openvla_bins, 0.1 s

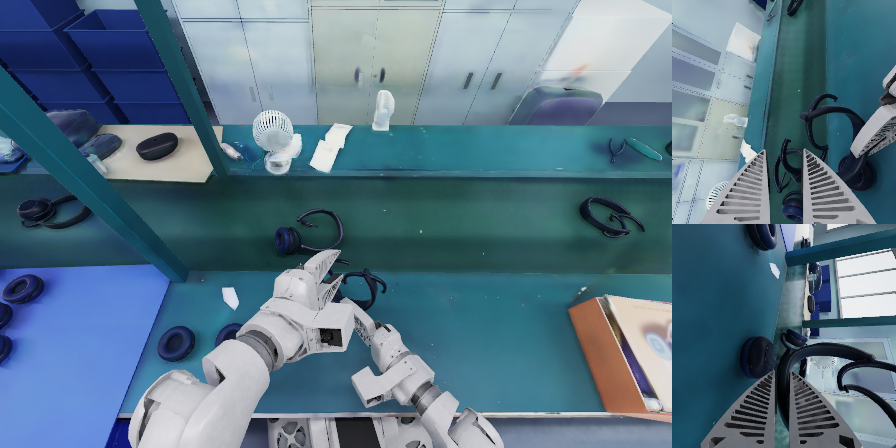R 26 202 664, -55 -45 71, -12 -79 -60, 15. L -2 84 541, 38 -29 88, 10 96 28, 44. Base. Camera 744, 0 -59 -81

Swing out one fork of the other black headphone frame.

128 128 128 129 128 128 0 129 127 130 128 128 128 92 128 128 128
